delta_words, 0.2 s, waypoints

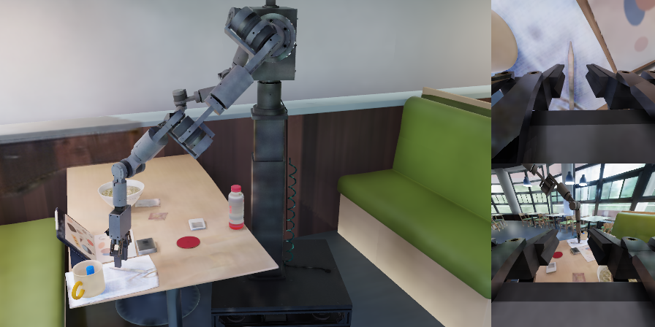R -352 593 2039, -5 10 -99, -100 0 5, 44. L -445 894 1440, -8 100 2, 20 0 98, 34. Base. Camera 934, 0 34 94, 100 0 0

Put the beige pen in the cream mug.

R right 0 tipaway 0 open 1 L left 1 near 1 tipaway 0 open 1 B500500500
